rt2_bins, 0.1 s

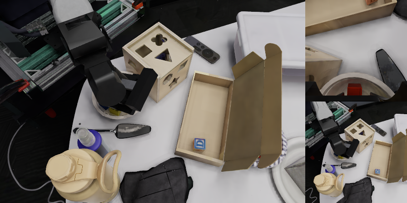R 324 -68 45, 38 29 -88, 28 -94 -18, 49. Camera 563 -229 582, -30 34 -89, 75 67 0

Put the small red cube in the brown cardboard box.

0 128 127 128 127 128 128 86
